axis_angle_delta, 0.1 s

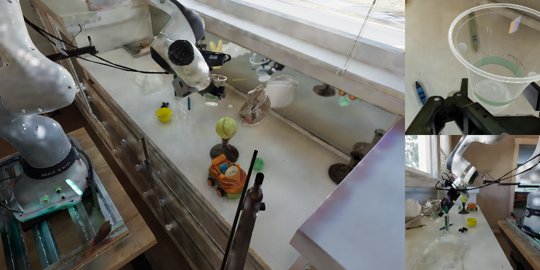R 574 -10 56, 57 29 -77, 48 -87 3, 69. Camera 57 -613 587, 45 57 -69, 79 -62 0

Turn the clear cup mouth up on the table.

position: 1.2 1.3 0.2; rotation: 0.57 -0.82 0.04 13.4; gripper: 6.9
